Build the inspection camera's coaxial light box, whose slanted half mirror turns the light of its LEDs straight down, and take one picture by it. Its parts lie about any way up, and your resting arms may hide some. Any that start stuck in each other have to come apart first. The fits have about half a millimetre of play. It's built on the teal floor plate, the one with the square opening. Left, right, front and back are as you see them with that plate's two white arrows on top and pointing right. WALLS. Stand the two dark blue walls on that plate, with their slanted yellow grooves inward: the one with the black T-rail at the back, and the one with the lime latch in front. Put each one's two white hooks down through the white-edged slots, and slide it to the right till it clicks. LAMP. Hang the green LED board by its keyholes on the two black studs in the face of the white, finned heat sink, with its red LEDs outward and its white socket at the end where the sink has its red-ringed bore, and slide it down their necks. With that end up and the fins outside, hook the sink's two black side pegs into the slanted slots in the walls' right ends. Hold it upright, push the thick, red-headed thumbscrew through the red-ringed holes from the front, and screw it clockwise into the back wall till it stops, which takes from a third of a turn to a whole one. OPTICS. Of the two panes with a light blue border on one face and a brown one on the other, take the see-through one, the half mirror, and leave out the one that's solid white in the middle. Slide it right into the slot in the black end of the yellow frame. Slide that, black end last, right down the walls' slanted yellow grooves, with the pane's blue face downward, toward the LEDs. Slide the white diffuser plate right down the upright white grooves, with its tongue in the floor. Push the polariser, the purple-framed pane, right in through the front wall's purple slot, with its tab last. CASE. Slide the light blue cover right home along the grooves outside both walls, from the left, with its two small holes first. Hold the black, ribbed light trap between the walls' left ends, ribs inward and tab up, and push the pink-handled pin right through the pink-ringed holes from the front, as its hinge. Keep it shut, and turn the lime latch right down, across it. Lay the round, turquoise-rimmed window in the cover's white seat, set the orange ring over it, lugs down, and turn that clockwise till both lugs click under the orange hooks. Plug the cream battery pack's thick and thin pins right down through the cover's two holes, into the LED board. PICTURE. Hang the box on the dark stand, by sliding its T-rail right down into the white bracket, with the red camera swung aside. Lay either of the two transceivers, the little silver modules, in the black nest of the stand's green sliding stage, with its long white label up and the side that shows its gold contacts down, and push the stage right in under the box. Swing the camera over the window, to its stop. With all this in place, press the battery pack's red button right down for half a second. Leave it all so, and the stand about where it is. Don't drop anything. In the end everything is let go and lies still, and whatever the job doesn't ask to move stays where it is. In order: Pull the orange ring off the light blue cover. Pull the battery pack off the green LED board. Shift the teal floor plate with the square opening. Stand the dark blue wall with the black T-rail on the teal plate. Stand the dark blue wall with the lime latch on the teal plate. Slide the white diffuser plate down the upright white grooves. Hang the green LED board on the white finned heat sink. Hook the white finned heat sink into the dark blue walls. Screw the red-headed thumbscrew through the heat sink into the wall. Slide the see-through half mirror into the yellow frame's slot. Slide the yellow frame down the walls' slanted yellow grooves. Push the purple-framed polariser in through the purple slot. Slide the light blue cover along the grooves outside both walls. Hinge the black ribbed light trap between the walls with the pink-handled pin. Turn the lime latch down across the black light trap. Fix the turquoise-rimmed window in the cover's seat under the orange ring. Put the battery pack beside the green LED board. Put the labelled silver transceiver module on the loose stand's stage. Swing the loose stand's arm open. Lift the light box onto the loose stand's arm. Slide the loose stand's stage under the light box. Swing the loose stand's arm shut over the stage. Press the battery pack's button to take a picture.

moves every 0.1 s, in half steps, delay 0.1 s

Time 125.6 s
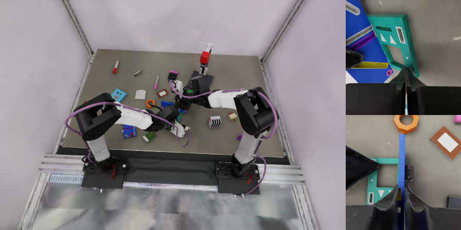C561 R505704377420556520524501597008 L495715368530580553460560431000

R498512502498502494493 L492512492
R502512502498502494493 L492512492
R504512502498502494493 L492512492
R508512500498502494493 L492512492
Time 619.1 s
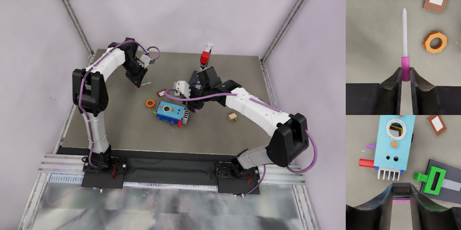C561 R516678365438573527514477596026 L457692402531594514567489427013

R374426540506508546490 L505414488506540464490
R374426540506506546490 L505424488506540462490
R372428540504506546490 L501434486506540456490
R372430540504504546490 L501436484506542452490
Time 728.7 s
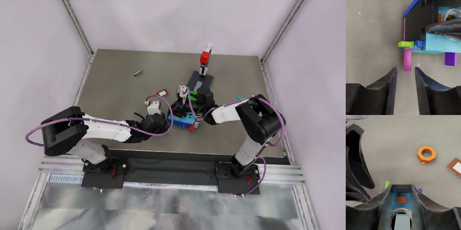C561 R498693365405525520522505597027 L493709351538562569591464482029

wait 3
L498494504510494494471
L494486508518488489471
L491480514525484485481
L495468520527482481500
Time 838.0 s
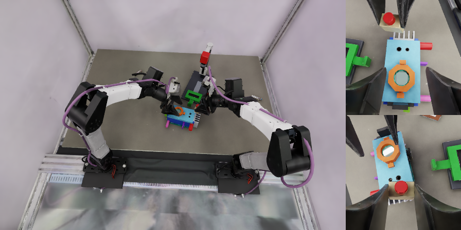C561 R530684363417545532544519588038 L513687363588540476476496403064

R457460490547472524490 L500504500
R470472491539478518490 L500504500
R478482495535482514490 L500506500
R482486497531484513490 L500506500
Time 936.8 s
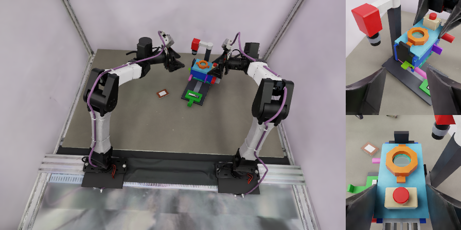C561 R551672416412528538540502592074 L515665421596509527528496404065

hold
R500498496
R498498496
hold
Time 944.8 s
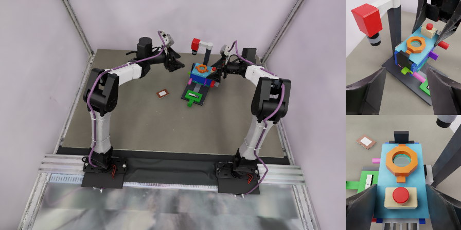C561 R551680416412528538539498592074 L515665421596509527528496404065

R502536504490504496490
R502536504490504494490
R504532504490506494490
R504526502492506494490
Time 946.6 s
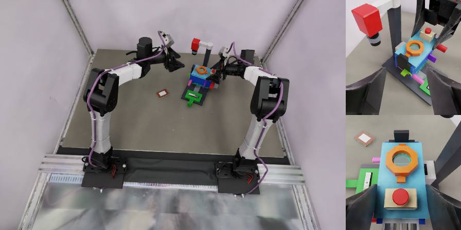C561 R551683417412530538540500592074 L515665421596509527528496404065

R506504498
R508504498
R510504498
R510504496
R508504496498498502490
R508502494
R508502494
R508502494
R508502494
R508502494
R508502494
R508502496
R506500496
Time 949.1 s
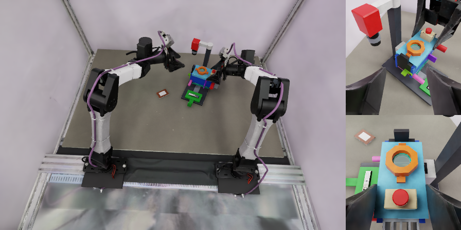C561 R553684416413532537540501592079 L515665421596509527528496404065

R504500500498500502512
R490492506506498502500
R476488507510494502500
R478488509510494502500
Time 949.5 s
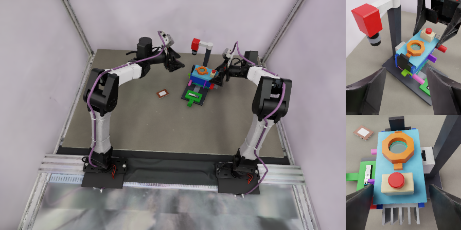C561 R556685415414533539543505590086 L515665421596509527528496404065

R478488507508494502500
R484490505506494502500
R490492504504496502500
R498492504
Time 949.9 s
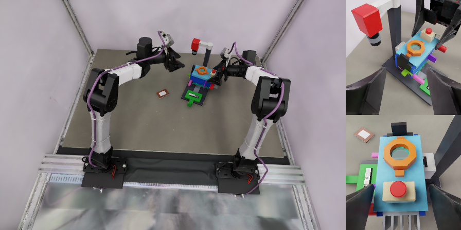C561 R554685416413532538541503591086 L515665421596509527528496404065

R500492502
R500492500
R500494498
hold
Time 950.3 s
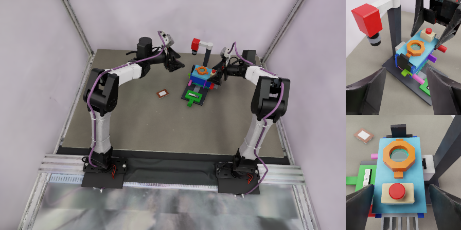C561 R553684416413531538540502592086 L515665421596509527528496404065

hold
hold
hold
hold
R512492495 L511514477496492502460
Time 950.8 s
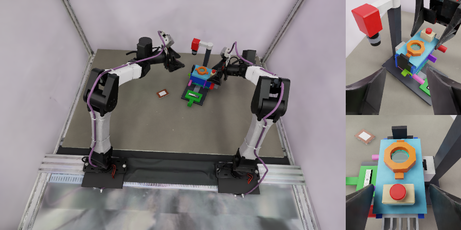C561 R553684416412531537540502592086 L515665421596509527528496404065

R522482491 L522530453492486506460
R527476487 L527540437490482508460
R535474482 L532540422492482510474
R541472478 L524536425494478510478
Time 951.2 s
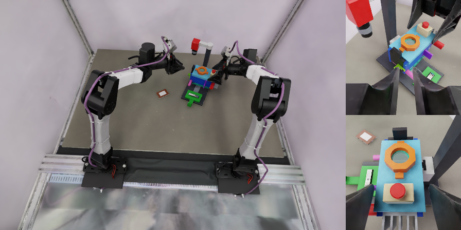C561 R555682416412531537539502592086 L519670412594515531533493406008

R539470476 L513538437494476510492
R535470474 L509546441494474510500
R529472475 L511552445496474510500
R525474475 L510554451496476510500
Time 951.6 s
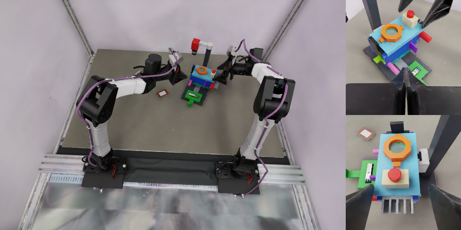C561 R561681414412531537540503592086 L521676401589522540542493410000

R519470471498504494500 L514560451496478510500
R512464467494508490500 L516558453496478510500
R506462468491510488500 L512552461498478508500
R504460464487518483500 L508556456501474512500
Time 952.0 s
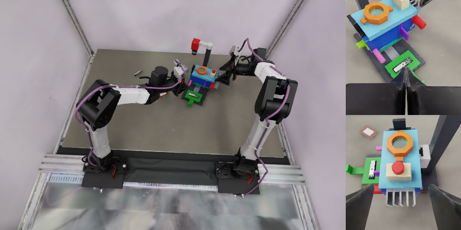C561 R562678412413533537541504591086 L525686392584530545549495413000

R500468462481524479500 L504556452503470516500
R500482464477526479500 L498550458503470514500
R494490456473530479500 L496552458502478508500
R492498454469534479500 L491550468502482502500
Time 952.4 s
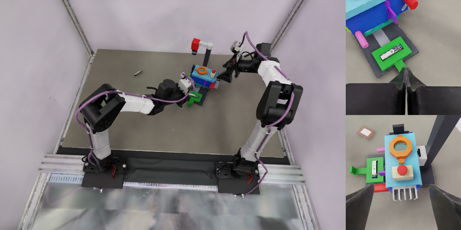C561 R562670409421542544550503586086 L526695382577537553556501417000

R498508458471532483500 L487542481502486498500
R504496456473538481500 L491544486500490496500
R508494456475542481500 L502544490500494496500
R508500458477538485500 L503544488
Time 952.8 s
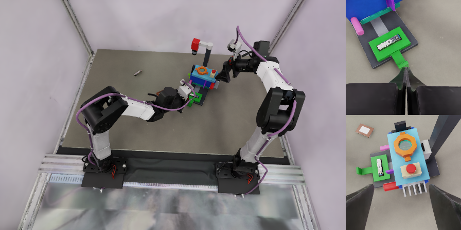C561 R561668404430551550562507578086 L525697381575534557560502420000

R508496462481536487500 L504554490
R512500465483536489500 L500558490
R514506467483534489500 L498556492
R511506469486532491500 L498556492494498502500
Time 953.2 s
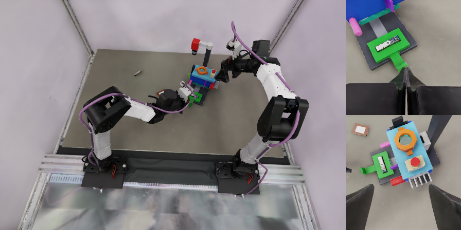C561 R561665401438556555571508570086 L525699380575533558560502420000

R511502473490528490500 L498554492494498502500
R511508477490522492500 L498554494494498502500
R511512481492516492500 L498556496494498502500
R509516486494512494500 L498556498494498502500
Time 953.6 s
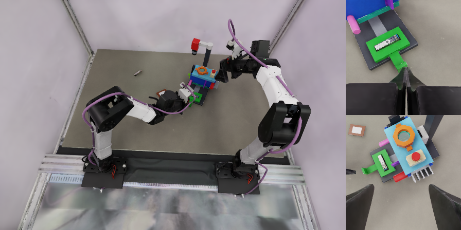C561 R561663399444558559576508564086 L526701381575533558560502420000

R507516486494510494500 L498552496494498504500
R507516486494508496500 L496546496494498502500
R505512486496508496500 L496538494494498502500
R505510488498506496500 L496536494494498502500
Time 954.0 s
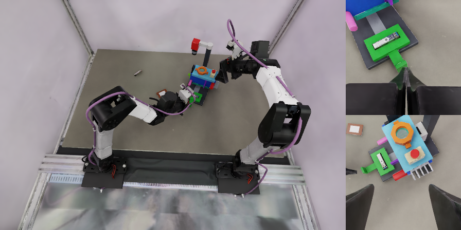C561 R562665398446560559578509562086 L526703381575533558561502420000

R504504494 L496538494494498502500
L494538494494498502500
L494536494494498504500
L494528494
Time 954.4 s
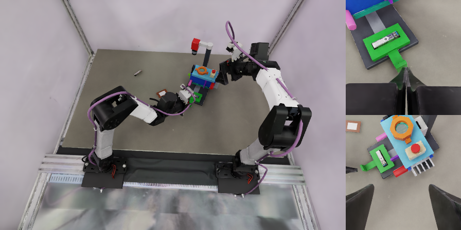C561 R563666397448561560579508561086 L526706381574535558561501421000

L498510498
hold
hold
hold
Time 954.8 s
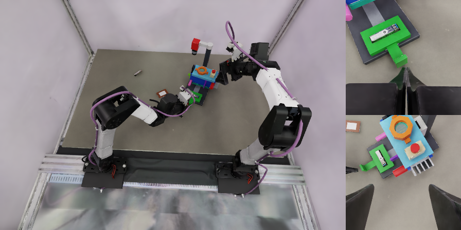C561 R563666397448561560579508560086 L525708380573536558562501421000

L506504502
L508508506
L512510509
L515506513500502500500
L521494523
L526482535
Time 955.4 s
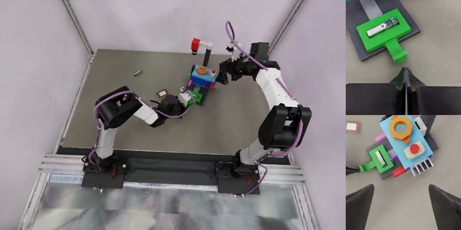C561 R563665397448561560579508560086 L525711381573538557561501421000

L526482541
L522490541
L516496541
L512496545
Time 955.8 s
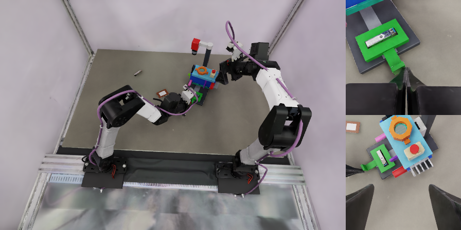C561 R563665398448561560579508561086 L530709384574535557561501421000

L510494548
L510494550
L512496549
L512494549
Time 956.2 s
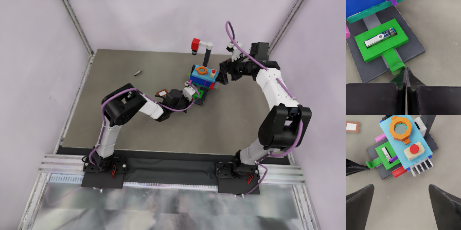C561 R563665398448561560579508561086 L532709389574535557561500421000

L510494548
L510494548
L510496548
L510494548
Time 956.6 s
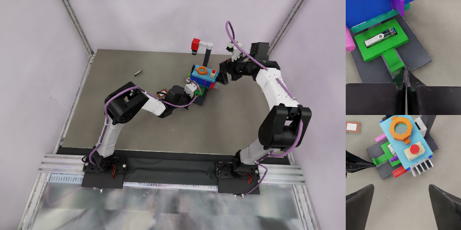C561 R563665397448561560579508561086 L534710394574535558562499421000

L510494546
L508494542
L506496538502504506500
L501494530502504506500
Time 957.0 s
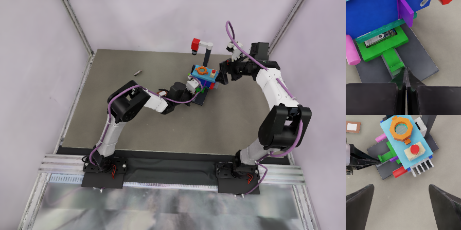C561 R562665397448561560579508561086 L536710399574535558562499422000

L501496528502504504500
L501496530
L501494528
L501494530
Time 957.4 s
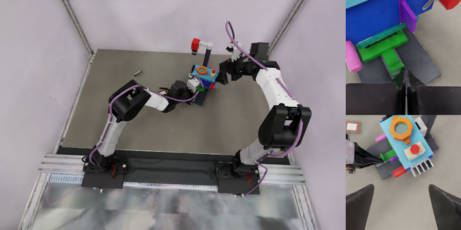C561 R562666398448561560579508561086 L537710400574536557561499421000

L499494530
L499494528
L497494524
L493494522
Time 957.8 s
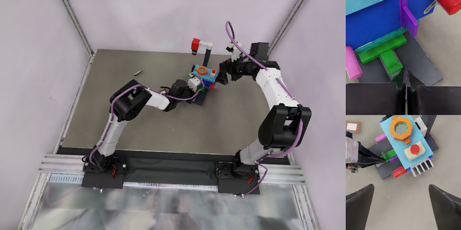C561 R562666398448561560579508561086 L538710401575536556561498421000

L491494522
L491494522
L491494522
L491494520
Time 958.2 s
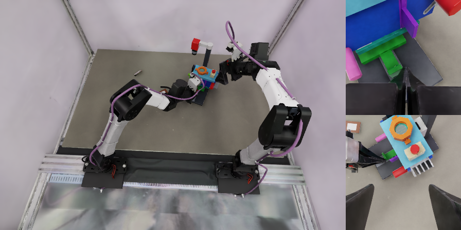C561 R562666398448561560579508561086 L539710402575536555560498420000

L491494516
L491496514
L493496512
L492498510
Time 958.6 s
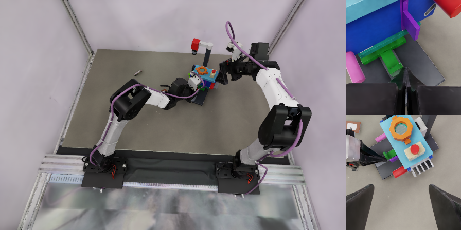C561 R562666398448561560579508561086 L538709403576536554558500419000

L494498508
L496496506
L498496506
L498496506
L498496506
L498496506
L498496506
L498496506
L498496506
L498496506
L498496506
R504494490498506498500 L494494496502496500540
R509490482498514498500 L491494488502496500540
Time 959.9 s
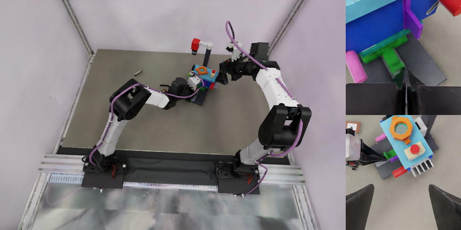C561 R562666398448561560579508561086 L538710402576537554558499419005

R515486471498520496500 L485492483502496500540
R518482463498526496500 L470486491504492500526
R518480457500528496500 L465474478506494498522
R520480459500530496500 L462460464506500496513
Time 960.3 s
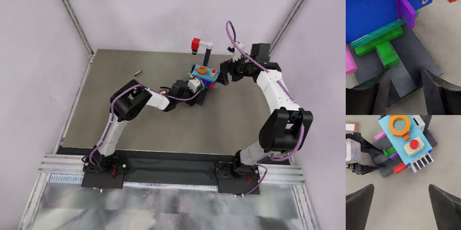C561 R564663394453561564584507554086 L535712402572538558563501422061

R520486459498530494500 L467456445502508496500
R522490463496532494500 L483452431500516494500
R524492463496532494500 L489446428500520492500
R526494459494532494500 L485448429500520492500
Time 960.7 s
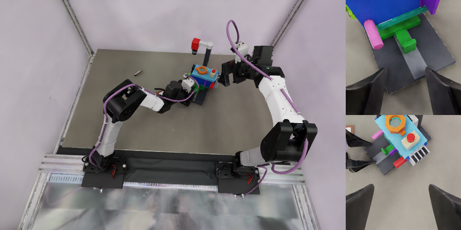C561 R566660390462561569589505545086 L527709400568538563567503426062

R526496457494532496500 L481444437500522492500
R526496457494532496500 L479438445498522492500
R520502465494526496500 L482434465501524486500
R517508475494518496500 L483438477501526482500
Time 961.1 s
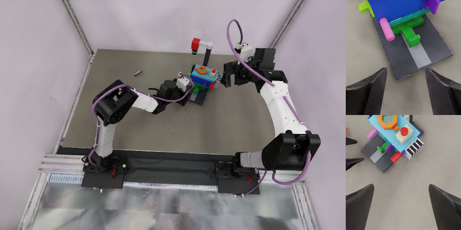C561 R568657386471561573594504534086 L520700400567534566569503428062

R513512483494514496500 L493442488501530482500
R509516486492510498500 L504442498501532482500
R507514486494508498500 L516436499501534482500
R507512486494506498500 L528416505505536480500
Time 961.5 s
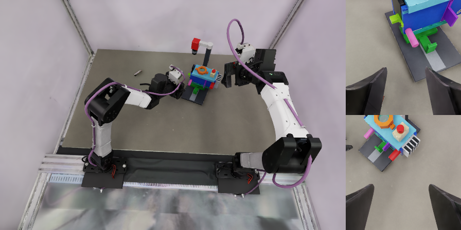C561 R569658385474563573595504531086 L513693409569527567570500428062

R505510488496506498500 L532410508507538480500
R504504492 L530420507505538482500
R502498496 L526430505503538486500
L522442503499536488500
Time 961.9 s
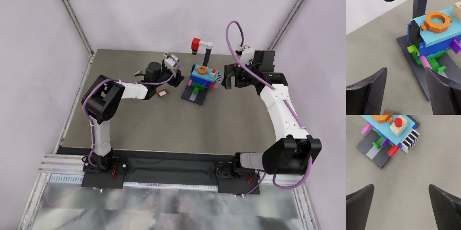C561 R569659384476564573596504529086 L512679419573515567568501427062

L524456499498536492500
L520466499496538494500
L518476499496538496500
L518482499494538496500
